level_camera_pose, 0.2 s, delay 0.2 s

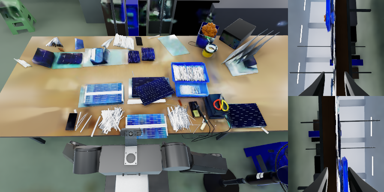R 167 1195 323, -41 1 91, 1 -100 1, 30. L -93 1195 317, 56 1 83, 0 100 -1, 29. Camera 1197, 1 85 53, 100 -1 0
R542799331459501591501400501030 L477799329556501583500600499029

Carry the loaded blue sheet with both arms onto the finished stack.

R543798332460500592500400500030 L476798331556501583500600500030
